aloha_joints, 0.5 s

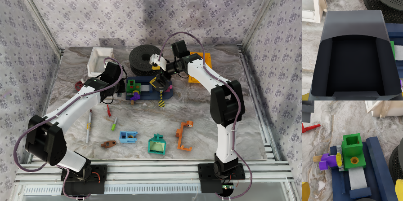R joints 22 117 97 -35 -45 -46, 425 -10 165, 12 80 -59, 99 -14 1, 80. L joints -29 86 67 -34 -16 -25, 370 161 170, 63 -2 -78, 3 -100 5, 24. Camera -161 -6 947, 49 1 -87, -1 -100 -1
[-0.511, 1.509, 1.173, -0.596, -0.275, -0.435, 0.26, 0.381, 2.050, 1.699, -0.608, -0.777, -0.807, 0.86]

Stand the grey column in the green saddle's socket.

[-0.613, 1.651, 1.168, -0.128, -0.483, -0.340, 0.12, 0.381, 2.051, 1.700, -0.608, -0.777, -0.807, 0.86]
